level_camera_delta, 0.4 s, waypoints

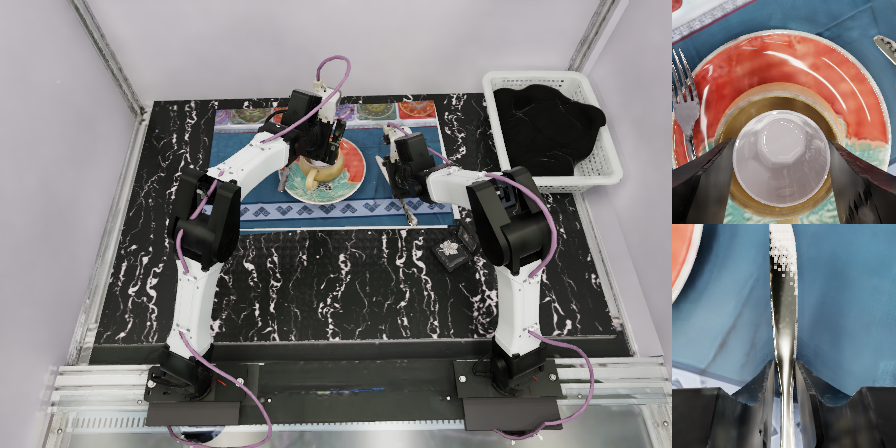R 123 960 659, -22 73 64, 94 -1 33, 13. L -56 883 719, 31 69 66, 90 -1 -43, 63. Camera 982, -2 87 50, 100 3 0

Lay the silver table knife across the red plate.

R502474494497499499487 L499501499499500500489
